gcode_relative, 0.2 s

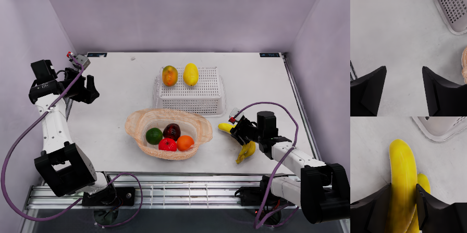R 264 -209 47, 60 55 -59, 77 -59 23, 36. L 340 369 239, 73 -34 -59, -42 -91 1, 59. Camera -204 30 933, 52 2 -85, 0 -100 -2

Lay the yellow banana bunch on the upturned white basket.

T1 G91 G1 X-3.0 Y-0.4 Z28.6 A0.1 B0.1 C0.0 S10.9
T2 G91 G1 X0.0 Y0.0 Z0.0 A0.0 B0.0 C0.0 S59.0
